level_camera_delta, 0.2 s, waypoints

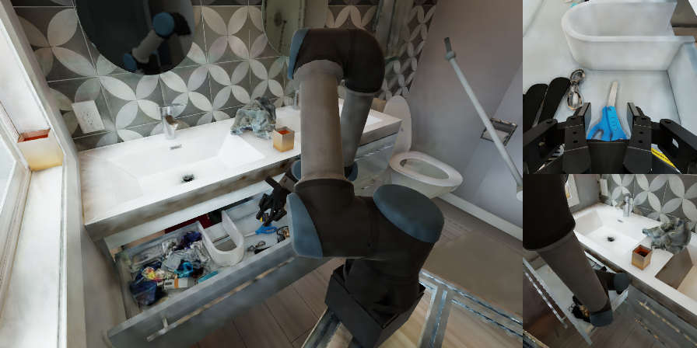R 7 718 753, -58 71 -40, -56 1 83, 42. Camera 522, 0 55 83, 100 0 0

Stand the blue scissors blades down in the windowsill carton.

R487528492500502500501
